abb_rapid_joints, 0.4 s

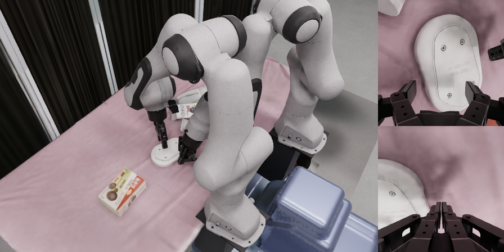R joints 60 21 1 -149 -1 192 134, 242 203 37, 17 33 -93, -90 44 -1, 3. L joints -14 14 1 -142 9 131 55, 360 186 38, -37 22 -90, -77 47 43, 68. Camera -231 731 1086, 41 -50 -76, -76 -65 1
T_ROB_R: MoveAbsJ [59.9,20.7,1.4,-149.4,-1.2,191.8,133.7], vmax, fine, tool0;
T_ROB_R: g_MoveTo 3.4;
T_ROB_L: MoveAbsJ [-14.4,14.1,0.6,-141.6,9.4,130.9,54.8], vmax, fine, tool0;
T_ROB_L: g_MoveTo 67.6;

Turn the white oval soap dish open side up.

T_ROB_R: MoveAbsJ [58.7,22.9,1.8,-148.5,-1.6,193.2,133.0], vmax, fine, tool0;
T_ROB_L: MoveAbsJ [-14.3,15.6,0.7,-141.9,9.8,132.8,54.4], vmax, fine, tool0;
T_ROB_L: g_MoveTo 67.7;
